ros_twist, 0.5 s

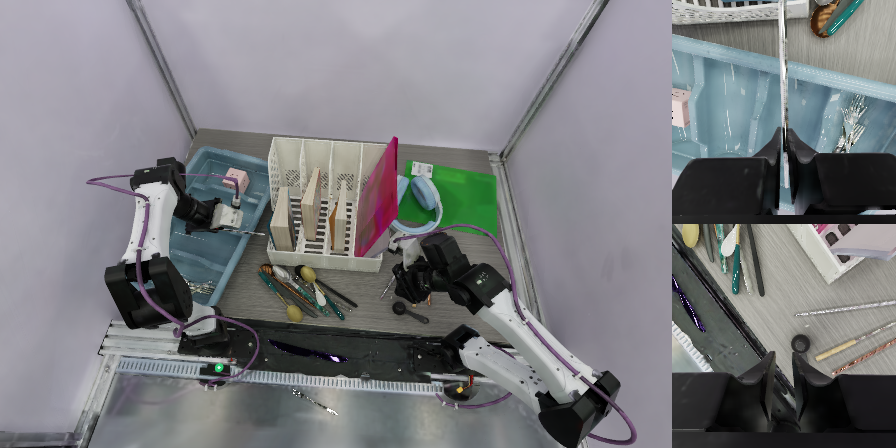R 134 -153 157, 30 56 -77, 79 -60 -13, 19. L 254 330 178, 15 -44 -88, -98 2 -18, 5. Camera -185 -2 978, 51 2 -86, 7 -100 2

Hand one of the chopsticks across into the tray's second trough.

right_twist: {linear: {x: 0.027, y: -0.096, z: -0.042}, angular: {x: -0.07, y: -0.08, z: -0.28}}
right_gripper: {position: 0.020}
left_twist: {linear: {x: 0.037, y: 0.092, z: -0.038}, angular: {x: 0.03, y: 0.24, z: 0.23}}
left_gripper: {position: 0.000}
